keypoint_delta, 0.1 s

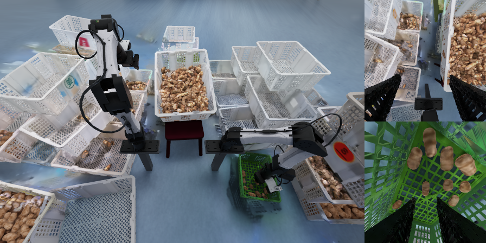R 501 977 307, 0 100 0, -95 0 -33, 42. L -270 419 680, 2 88 47, 100 -2 1, 94. Camera 1039, 1 78 62, 100 -1 0

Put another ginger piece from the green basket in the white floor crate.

R501506497507500501498501499 L500500500
